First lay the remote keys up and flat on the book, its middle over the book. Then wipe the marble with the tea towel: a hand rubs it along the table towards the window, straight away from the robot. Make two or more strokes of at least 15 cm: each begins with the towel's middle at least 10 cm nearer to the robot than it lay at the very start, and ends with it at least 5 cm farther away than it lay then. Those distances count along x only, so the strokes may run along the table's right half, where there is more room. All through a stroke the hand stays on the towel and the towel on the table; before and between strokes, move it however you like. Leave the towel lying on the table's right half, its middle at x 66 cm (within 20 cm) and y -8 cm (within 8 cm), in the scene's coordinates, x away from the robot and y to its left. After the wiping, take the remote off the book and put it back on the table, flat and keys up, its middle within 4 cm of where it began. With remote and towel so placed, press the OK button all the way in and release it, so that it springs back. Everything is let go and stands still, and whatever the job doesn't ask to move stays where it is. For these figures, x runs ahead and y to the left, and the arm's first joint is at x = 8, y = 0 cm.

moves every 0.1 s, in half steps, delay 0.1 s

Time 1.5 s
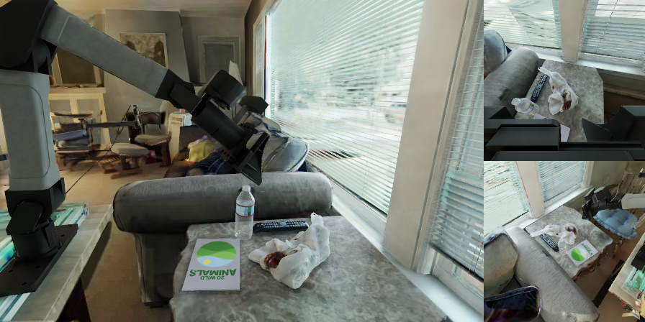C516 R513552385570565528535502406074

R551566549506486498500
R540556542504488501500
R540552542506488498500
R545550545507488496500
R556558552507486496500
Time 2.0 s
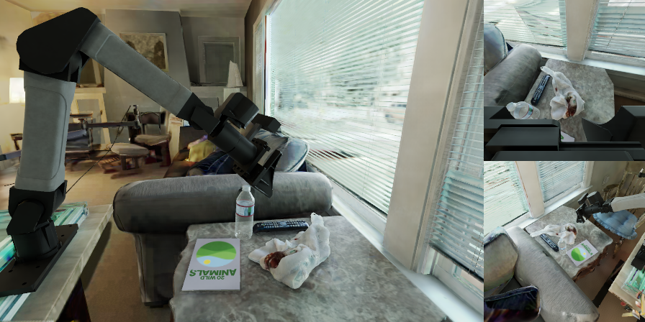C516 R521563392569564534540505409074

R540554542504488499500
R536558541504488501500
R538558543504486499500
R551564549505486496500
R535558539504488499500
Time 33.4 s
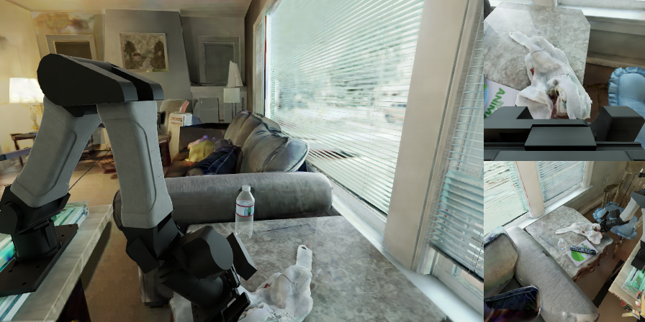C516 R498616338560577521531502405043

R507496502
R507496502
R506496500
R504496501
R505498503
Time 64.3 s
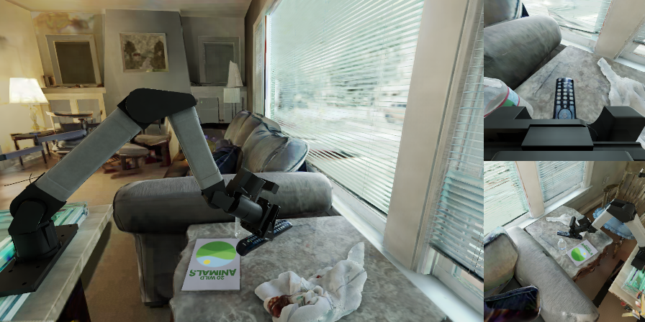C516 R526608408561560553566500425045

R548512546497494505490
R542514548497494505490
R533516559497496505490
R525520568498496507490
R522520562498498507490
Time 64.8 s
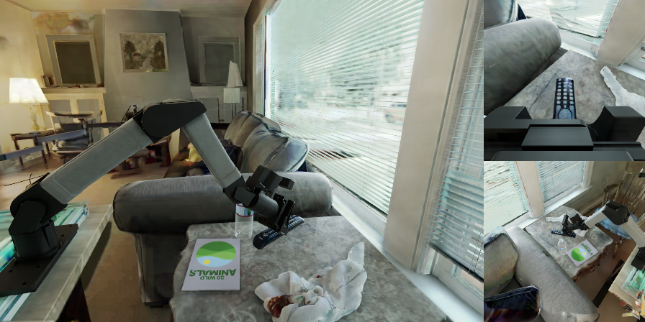C516 R537609416560560554567499426045

R521520567
R521518569498502507490
R521516561
R517528562
R509538556
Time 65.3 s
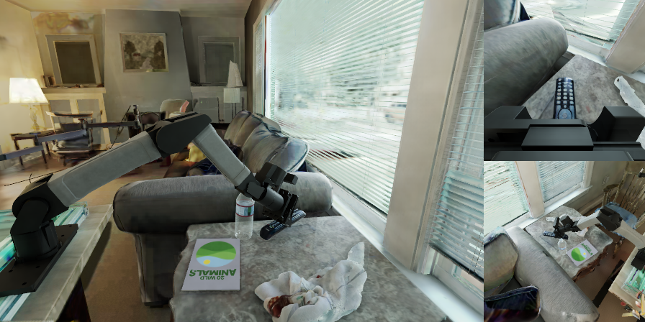C516 R543611431558560555569499428045

R509546550
R501538529497502505490
R495538518
R497532511
R504528511
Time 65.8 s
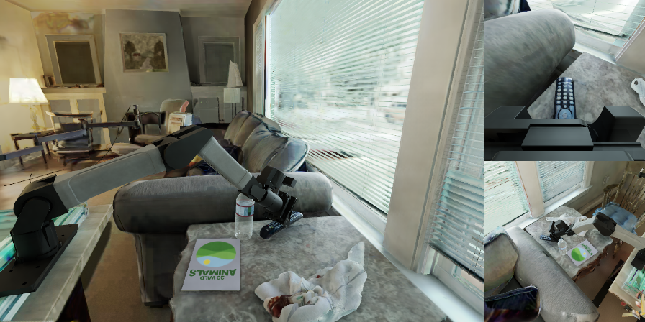C516 R543618440557562554569500428045

R504524511
R502520514
R502512514
R502510512
R503510510
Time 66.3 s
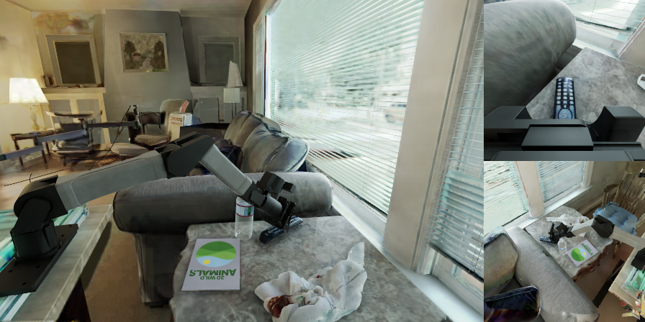C516 R543623441557563553569500427045

R506514506
R506514506
R506508506
R506502506
R504502507
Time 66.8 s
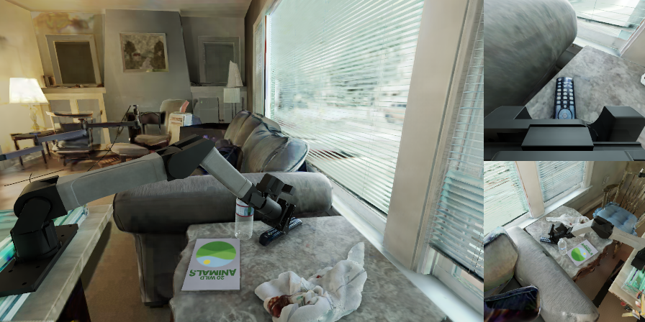C516 R543625441557563553569500427045

R504502507
R504502505
R504502505
R503500503
R501500504
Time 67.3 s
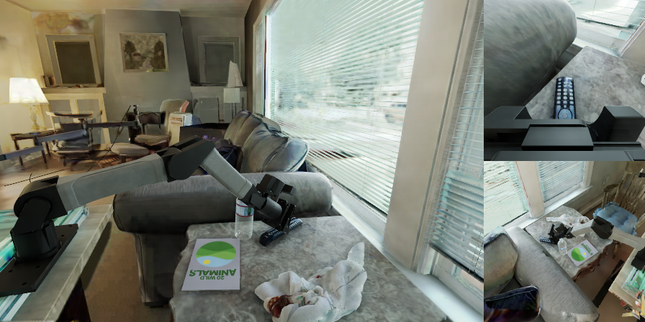C516 R543625442557562554568500427045

hold
hold
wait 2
R500502500500500500520
R500502500500500500520
R500502500500500500520
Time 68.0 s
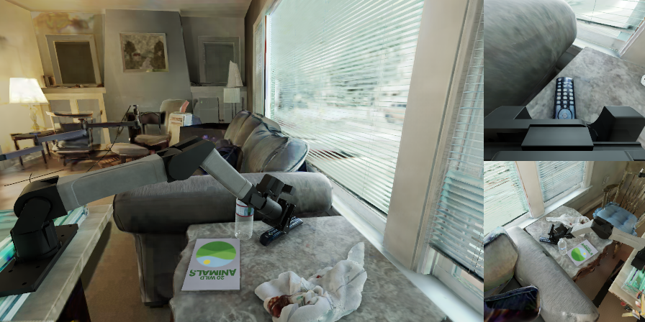C516 R544625442558561554568500427053

hold
R496506495
R494508494
R494508494
R494508495
R504480501500500500500
R514450506503500497500
R521428512506500492500
R528406516507500489500
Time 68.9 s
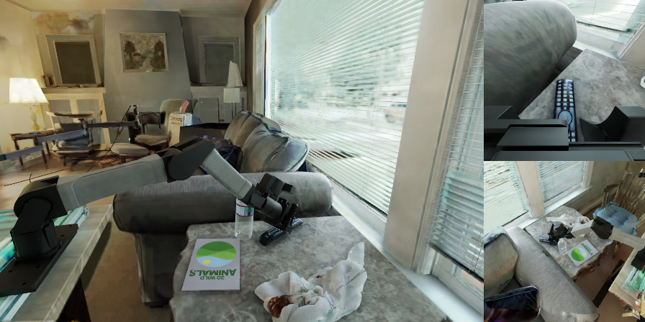C516 R544624443558560554568500427065

R526406517509500489500
R524408518507500489500
R521422514507500489500
R514442510504500492500
R509458508
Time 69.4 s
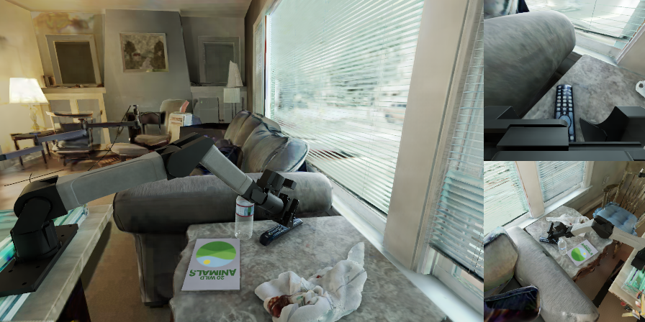C516 R546620444560559555568499427065

R508464506503500497500
R506470505
R506470505
R506470505
R506470505
R506470505
R506470505
R506470505
R509468508
R509472508
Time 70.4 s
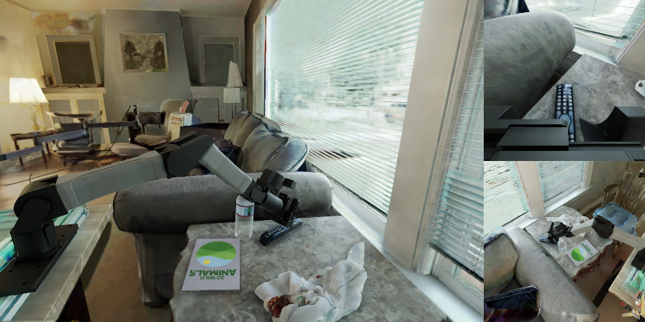C516 R545620444559559555568500427065

R506484505
hold
R497508499
R497510499
R497510499
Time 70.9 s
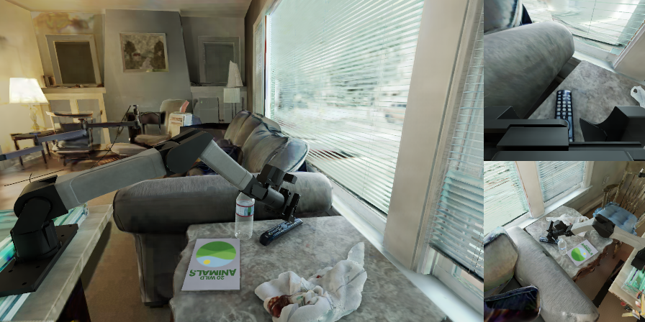C516 R547615445561556556568499427065

R497510499
R497510499
R497510499
R497510499
R497510499
R497508499
R497508499
R497508499
R497508499
R497508499
R497508499
R497508499
R497510497
R497510497
R497510497499500503460
R497510497499500503460
R497508499498500501460
R497504499498500501471
R500500500500500500493
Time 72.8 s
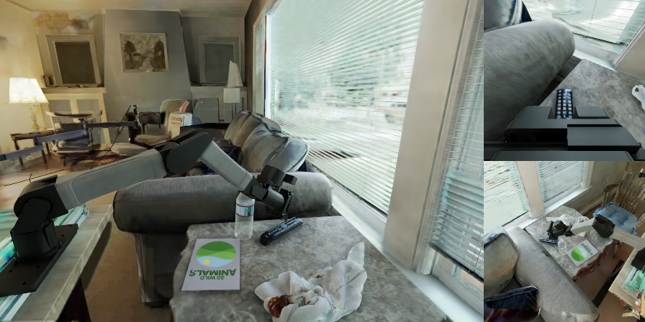C516 R547616445560557556568499427004

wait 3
R499510498498500501500
R496520495
R493530492497500503500
R489538491495500506500
R491530492
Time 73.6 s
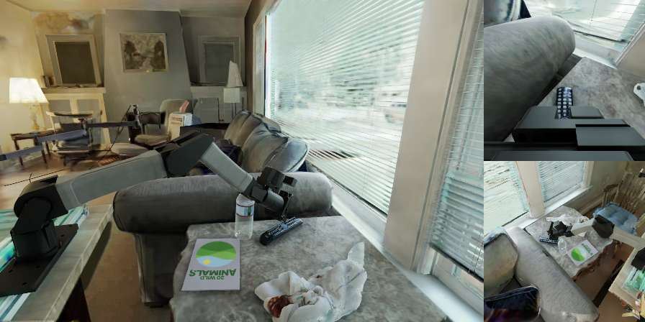C516 R546618444560558555568500427000

R493526492
R491526492497500503500
R491532490497500505500
R491532490497500505500
R488536489495500506500
R484542488494500508500
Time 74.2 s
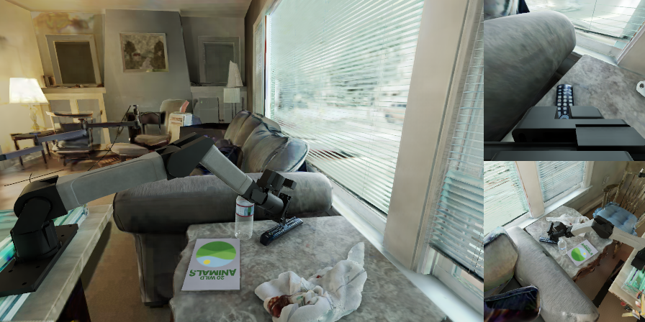C516 R546620444559559555568500427000

R481548487494500508500
R481552485494500508500
R478552484492500509500
R478552482493500511500
R478552482493500511500
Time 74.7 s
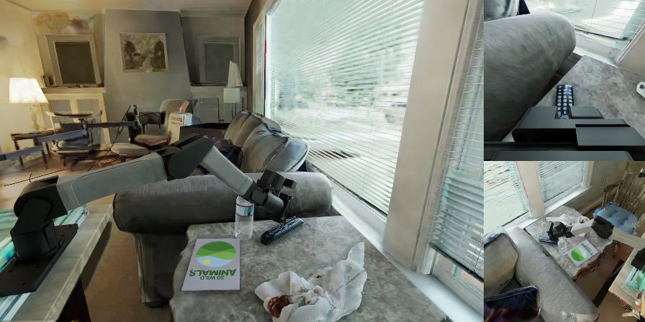C516 R546620444560558556568500427000

R478552482493500511500
R478552482493500511500
R478552482493500511500
R476552482493500511500
R474552483491500511500
R476552482491500511500
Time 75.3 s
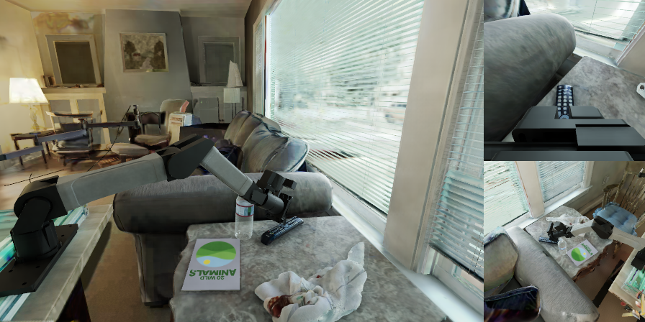C516 R546620445560557556568500427000

R488520489494500506500
R501488496497500503500
R511458503499500498500
R524428509502500493500
R522402504501500496540
R521378493499500498540
R518356465498500501540
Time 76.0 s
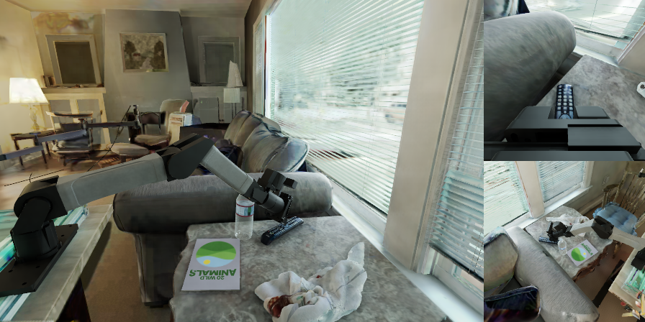C516 R546620444558560555568500427018

R523358474503500495540
R525358446503500495527
R523386445501500496517
R507416441
R503436463
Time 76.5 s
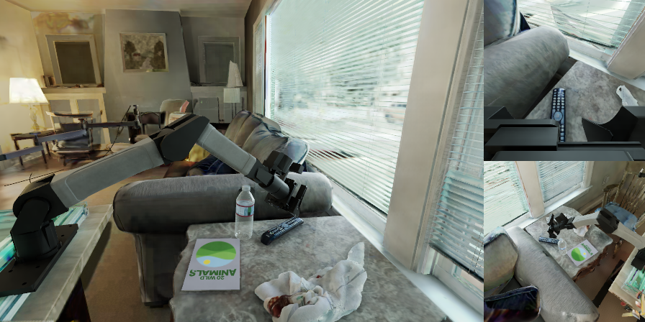C516 R548604437557562554568502426075

R499446484
R502446499501496496500
R506442505502496493500
R510436505503498491500
R513434507505498490500
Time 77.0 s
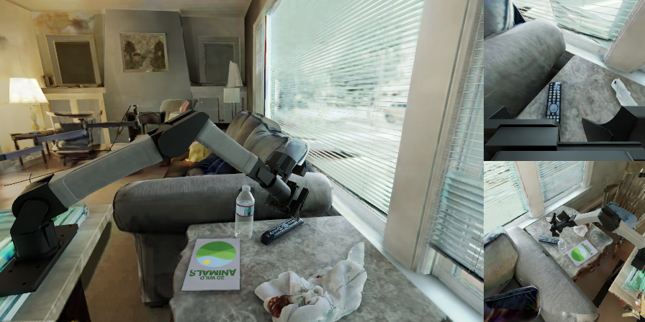C516 R547605432554566552567503426075

R515436508505498490500
R513448507503498491500
R508470504502500493500
R502494499
R499512498
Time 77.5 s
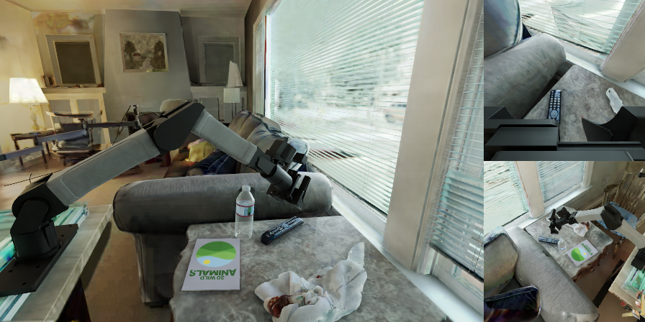C516 R549595433557562554568501427075

R497516497
R499512498
R499512498
R502510499
R502508499
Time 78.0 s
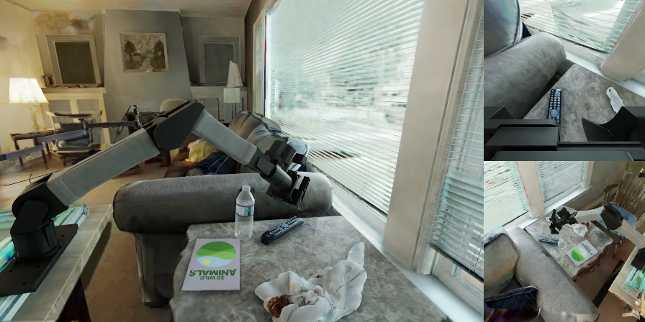C516 R548595433557562554568501427075

R502508499
R502508499
R499510498
R499510498
R497510499
R497508499
R497510499
R498508501
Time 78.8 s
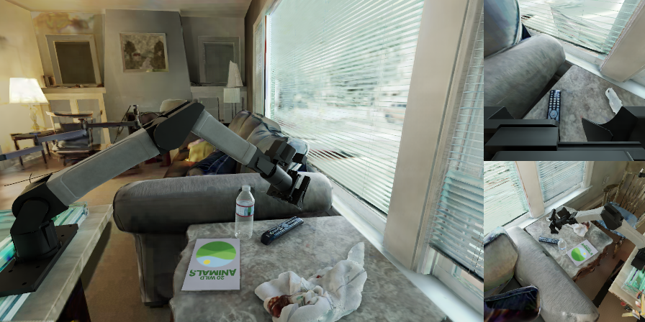C516 R549595433558561554568500427075

R498508501
R497508499
R498508501
hold
hold
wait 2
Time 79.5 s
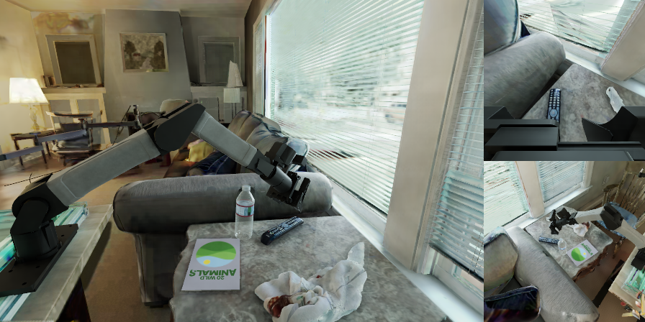C516 R548597433557562553568500427075

hold
hold
hold
hold
hold
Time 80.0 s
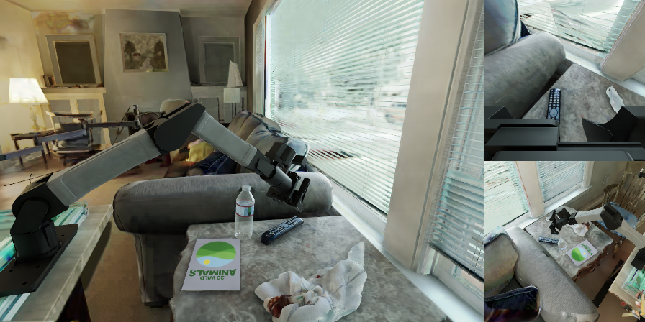C516 R548597433557562553568500427075

done
